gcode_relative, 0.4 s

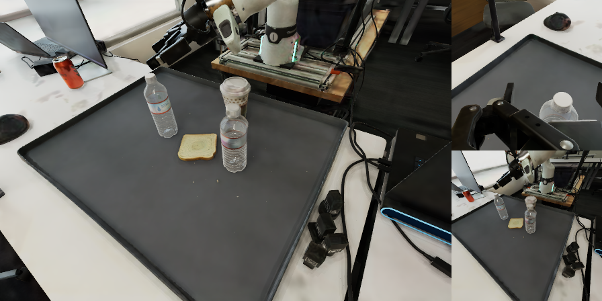R 567 -72 252, 59 -68 -42, -76 -65 -2, 89. Camera 878 372 463, -54 -43 -73, -57 82 -6

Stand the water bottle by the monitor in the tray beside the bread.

G91 G1 X-7.8 Y9.2 Z19.2 A0.1 B0.3 C0.1 S88.6
